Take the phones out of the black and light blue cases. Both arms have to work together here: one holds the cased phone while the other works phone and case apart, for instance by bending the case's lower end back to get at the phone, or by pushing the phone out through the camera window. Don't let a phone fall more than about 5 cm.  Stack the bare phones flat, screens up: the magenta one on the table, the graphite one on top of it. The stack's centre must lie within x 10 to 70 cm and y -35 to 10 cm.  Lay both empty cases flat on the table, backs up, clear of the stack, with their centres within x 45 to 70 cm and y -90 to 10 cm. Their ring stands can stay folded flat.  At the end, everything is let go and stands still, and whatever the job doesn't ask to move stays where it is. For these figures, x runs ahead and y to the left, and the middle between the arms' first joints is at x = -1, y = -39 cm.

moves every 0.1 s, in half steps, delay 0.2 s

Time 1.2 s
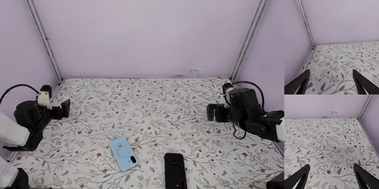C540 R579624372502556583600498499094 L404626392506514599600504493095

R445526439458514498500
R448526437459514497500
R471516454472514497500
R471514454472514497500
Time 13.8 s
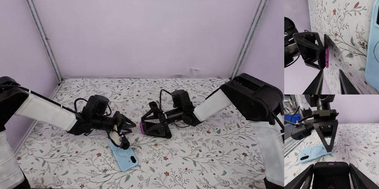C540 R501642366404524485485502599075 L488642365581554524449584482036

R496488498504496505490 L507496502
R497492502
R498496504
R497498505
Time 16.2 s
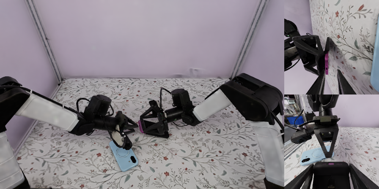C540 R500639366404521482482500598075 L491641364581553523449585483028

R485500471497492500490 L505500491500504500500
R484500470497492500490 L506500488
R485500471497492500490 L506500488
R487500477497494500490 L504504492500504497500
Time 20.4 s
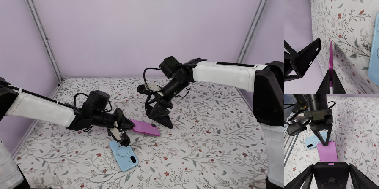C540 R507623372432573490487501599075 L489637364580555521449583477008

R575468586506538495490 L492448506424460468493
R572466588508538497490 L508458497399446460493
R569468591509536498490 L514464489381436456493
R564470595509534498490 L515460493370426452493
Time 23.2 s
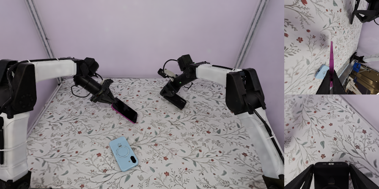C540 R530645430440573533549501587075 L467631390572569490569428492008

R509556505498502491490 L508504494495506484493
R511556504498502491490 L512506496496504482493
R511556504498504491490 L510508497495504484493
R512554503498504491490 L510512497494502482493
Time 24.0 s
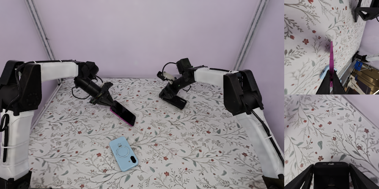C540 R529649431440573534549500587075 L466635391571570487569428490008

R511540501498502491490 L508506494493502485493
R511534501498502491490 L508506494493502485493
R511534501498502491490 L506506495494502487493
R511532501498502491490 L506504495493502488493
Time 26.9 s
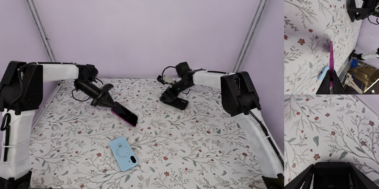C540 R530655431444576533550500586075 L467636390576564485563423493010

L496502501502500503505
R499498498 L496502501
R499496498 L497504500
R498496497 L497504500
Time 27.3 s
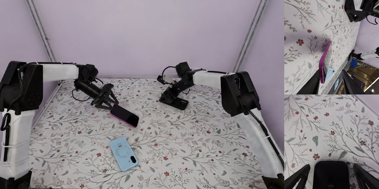C540 R531656431444576533551499586094 L467636390576563485562422493049

R498498497 L496504501
R503486495 L487518503
R509476493 L480532503
R522454485 L474554503
R530428476 L467572503
R529400469512490503500 L465580504
R525374467524482504500 L468586505
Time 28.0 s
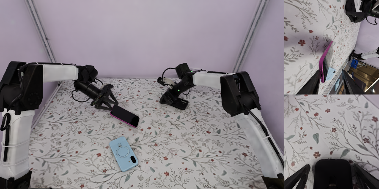C540 R532658429445578531550501586094 L466638390576563486562422492049

R512378463535472506500 L470582504
R496392462541464506500 L467576500
R487412457545458505500 L457560501495502504500
R480422452547456504500 L450548501
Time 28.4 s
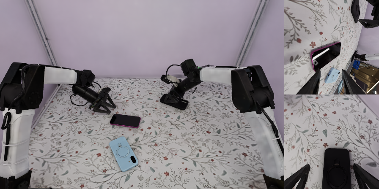C540 R536647422444577531544496590094 L462644392577563487562422491049

R474424444548456506500 L451514490492498509500
R467416442551454506500 L458480479490492516500
R465420462543464509500 L471478477490494516500
R457418455545462508500 L484464467491488525500
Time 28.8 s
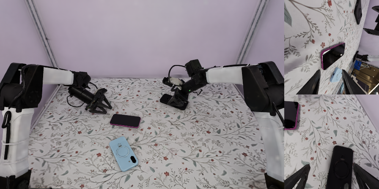C540 R537643414440574531527483595094 L457647393576563489563423491049

R458424447545462508500 L491460459489480534500
R459432425545458505500 L500470442485472542500
R456426418548454506500 L511476433483468546500
R451422419549452507500 L517490425483466549500
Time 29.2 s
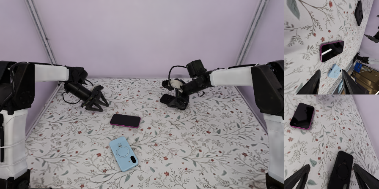C540 R533637406435569531511468594094 L455639391571570492570428496049

R453424420549452507500 L518500430484462551500
R455434421549454507500 L518512430484460551500
R457440419548454506500 L520518431487458551500
R458446421548454506500 L520524431488456553500
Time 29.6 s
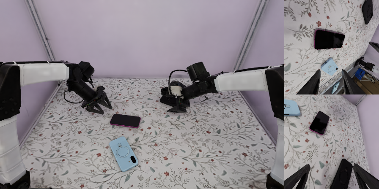C540 R528631393429564529492452587094 L461633379558582496582443507049

R459446425548454506500 L518528432488456553500
R463448430546454507500 L512534435489454554500
R465454436543456507500 L505538438489454554500
R473460453533466507500 L491532459493462543500
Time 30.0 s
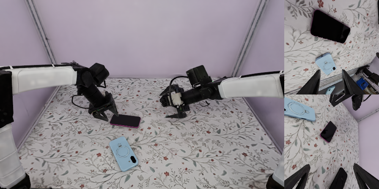C540 R523627382424560524474437573094 L469633368541591499589460520049

R476466460533466507500 L486532470495464542500
R479470463531468506500 L487532480495466539500
R482472464529470505500 L491532482495470539500
R482470468523476507500 L493534485496478534500
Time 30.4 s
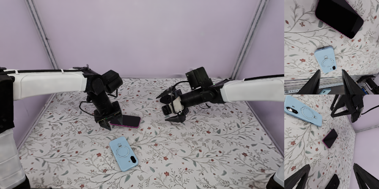C540 R520625375420557520463428558094 L472635359526597500591476534049

R485470474521478507500 L487540487495480532500
R487472477519480508500 L479540493496482531500
R488476479518480506500 L481540495498484530500
R487478477516482508500 L485540494497486528500
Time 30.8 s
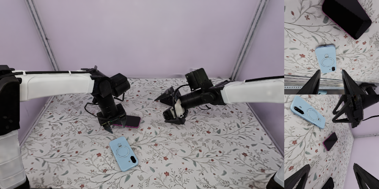C540 R519624372419556517457423548094 L474637357517599500589485542049

R487478477515482506500 L485540491497486528500
R489478476515482506500 L485538494497486528500
R488476479513484507500 L483536495498488527500
R490476480511488507500 L482530496499492524500
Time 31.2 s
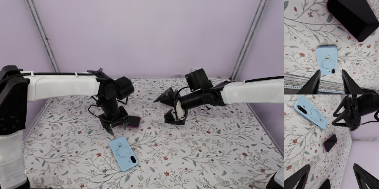C540 R518624371418555515454421540094 L475640356511599500588490547049

R491478482506490508500 L480524500500494520500
R492478483505492506500 L480522500501496517500
R492478486503494508500 L481522502501498517500
R493478488503494508500 L481520502500498516500
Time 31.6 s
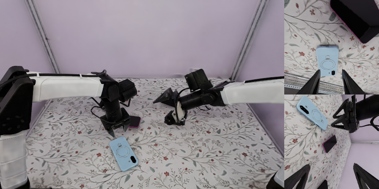C540 R518624370417555514453419536094 L475641355508600499586494550049

R493480488503494508500 L483520501500498516500
R494484492502496506500 L487514500499500511500
R498494497 L492504499499500506500
hold
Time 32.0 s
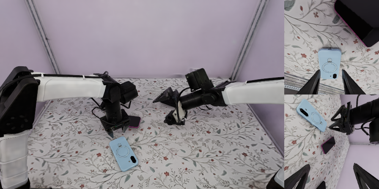C540 R517622369416552513454418533094 L474644355502600499586499551049

hold
hold
hold
hold
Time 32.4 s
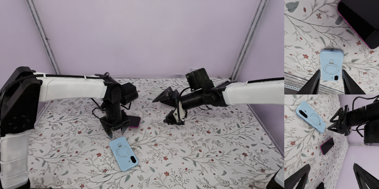C540 R517621368415551512455417532094 L473644355500600499586501551049

R501504502
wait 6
R501502502499502498460 L498514507502502499540
R501502502499502498460 L494528512502504499540
R501502502499502498460 L493546513502504499532
R501502502499502498481 L490558510500504500507
R501502502499502498486 L489562509
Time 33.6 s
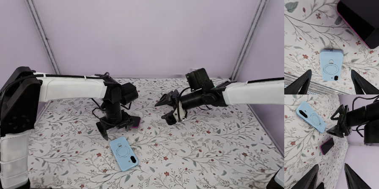C540 R517621368415551512455417532055 L473644355500600499586500551088

L491552507
L492550506
L491546505
L490546503
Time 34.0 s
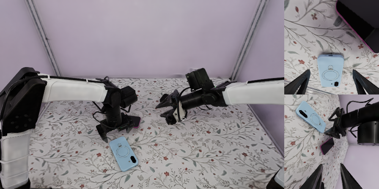C540 R517621369415551513455417532036 L473649356501600500587499550094

L487548500495502504500
L487548500495502504500
L487548500495502504500
L487544500
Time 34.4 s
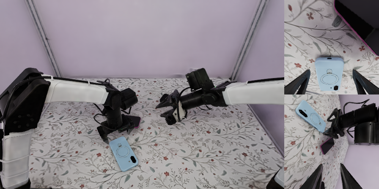C540 R517621369415551513455417533036 L473652357502600501587498549094

L486538498
L488532497
L488528497
L488528497497500505500
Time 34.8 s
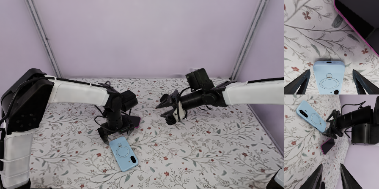C540 R517621369415552513454417533036 L473655357502600500587498549094

L486528496497500505500
L486526496497500505500
L490516497
L497504502
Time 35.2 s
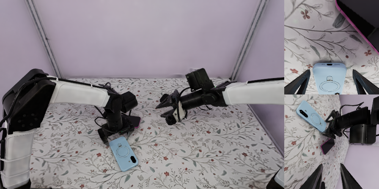C540 R517621369415552513454417533036 L472657357501600499587500549094

hold
hold
hold
hold
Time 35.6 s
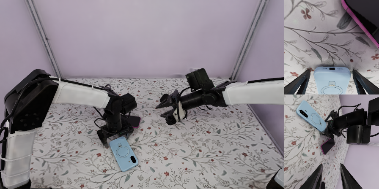C540 R517621369415552513454417533036 L471659357500600499587501549094

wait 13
L501498502500500500460
L501498502500500500460
L501498502500500500460
L501498502500500500460
L501498502500500500460
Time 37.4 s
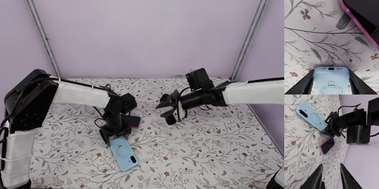C540 R517621369415552513455417533036 L471659357500600499587500549074

L501498502500500500460
L503482500500506500490
L502466499499510498490
L502456499500526500490
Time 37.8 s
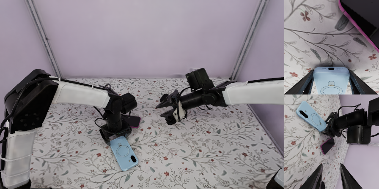C540 R517621369415552513455417533036 L472658357500600500587500549074

L500452497501540502490
L500450497505550503490
L502450496507556502490
L505448496508560501490
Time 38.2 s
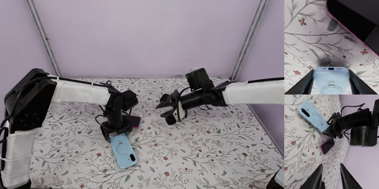C540 R517621369415552513455417533036 L472655359500600500592500540074

L506444498510562500490
L510444497510564497490
L513444497510564497490
L513448497510564497490
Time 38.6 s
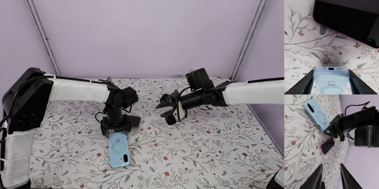C540 R517621369415552513455417533036 L472652360498600503598501519074

L513450497510564497490
L513454497512564496490
L513456494512564496490
L515458496512564493490
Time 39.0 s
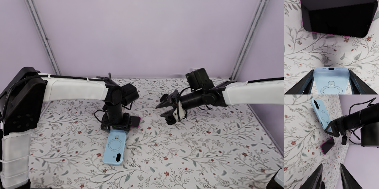C540 R517621369415552513455417533036 L473647360500600506599500489074

L515462496512564493490
L513468494509564493490
L512474493509564493490
L513480490508564491490
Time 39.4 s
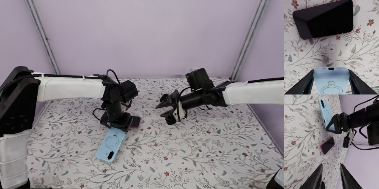C540 R517621369415552513455417533036 L473644361504599509592500462074

L513484490508564491490
L514484489509564488490
L517484492507564487490
L515486493508564484490
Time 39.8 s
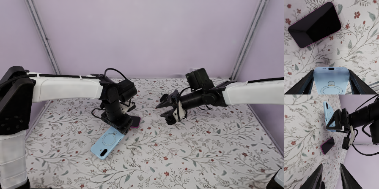C540 R517621369415552513455417533036 L474643361507599511578501438074

L515486496508564484490
L512488496506564482490
L512488496506564482490
L513488494506564482490
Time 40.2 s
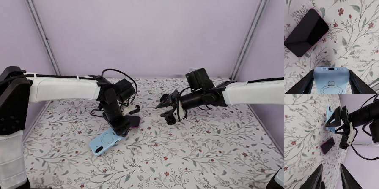C540 R517621369415552513455417533036 L474643361513599509558500418074

L515488493505564481490
L515486490505562481490
L514486489502562480490
L511486489503558472490
